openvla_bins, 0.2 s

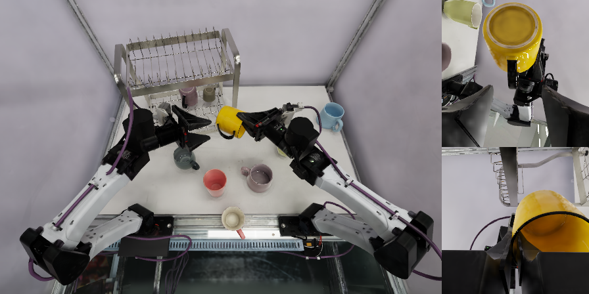R 64 -98 631, -62 -67 41, 0 52 85, 6. L -47 -54 625, 82 -37 45, 10 -67 -74, 60. Camera 848, -2 -50 -87

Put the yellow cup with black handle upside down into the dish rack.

128 128 128 128 128 128 0 143 129 133 130 130 124 170
